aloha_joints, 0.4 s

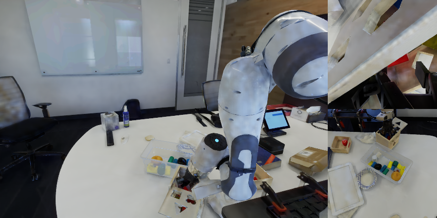R joints 79 51 -30 -140 -7 201 63, 383 329 81, 40 5 -91, -7 100 2, 47. Camera -149 614 669, 89 -29 -34, -30 -95 2
[1.376, 0.882, -0.520, -2.442, -0.122, 3.511, 1.106, 0.53]

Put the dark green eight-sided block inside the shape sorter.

[1.422, 0.827, -0.548, -2.499, -0.113, 3.501, 1.101, 0.52]
